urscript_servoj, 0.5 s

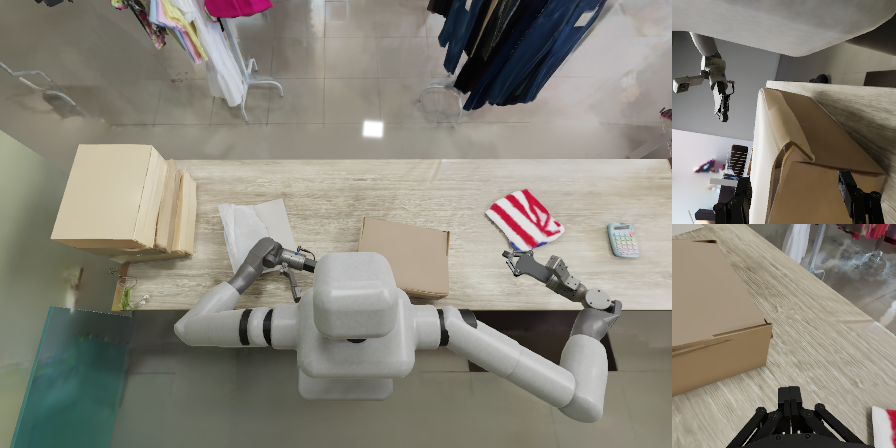R joints -89 60 63 -79 71 -37 80, 234 -492 193, 62 72 -32, 78 -58 22, 0. L joints 0 52 35 -108 35 -68 -14, 178 20 108, -28 -95 -10, -28 18 -94, 71. Camera -38 41 1222, 34 0 -94, 0 -100 0
servoj([-1.5594, 1.0454, 1.1036, -1.3795, 1.2407, -0.6523, 1.3897]) # right
rq_move(255) # right
servoj([0.0080, 0.9140, 0.6178, -1.8881, 0.6037, -1.1895, -0.2374]) # left
rq_move(5) # left

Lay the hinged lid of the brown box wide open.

rq_move(254) # right
servoj([-0.0463, 0.8467, 0.7505, -1.9261, 0.6571, -1.0580, -0.2427]) # left
rq_move(1) # left
